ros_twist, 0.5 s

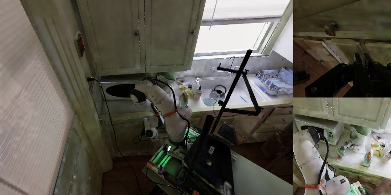R 284 -137 -178, 23 -61 -76, 5 -77 64, 11. Camera -270 655 1197, 48 -55 -69, -76 -65 0

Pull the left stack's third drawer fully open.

twist: {linear: {x: -0.026, y: -0.070, z: -0.243}, angular: {x: -0.17, y: 0.18, z: 0.41}}
gripper: {position: 0.011}
